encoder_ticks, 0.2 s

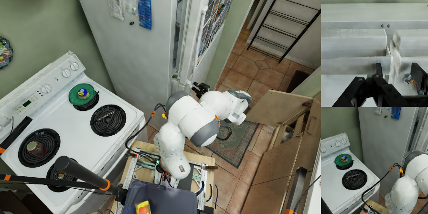R joints -48 -3 4 -144 80 81 -52, 450 -52 270, 50 86 1, 1 -2 100, 50. Camera -249 -5 1138, 50 12 -86, 24 -97 0
1499,2016,2096,404,2964,2965,1455,50

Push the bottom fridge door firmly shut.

1522,1979,2119,363,3008,3003,1444,50
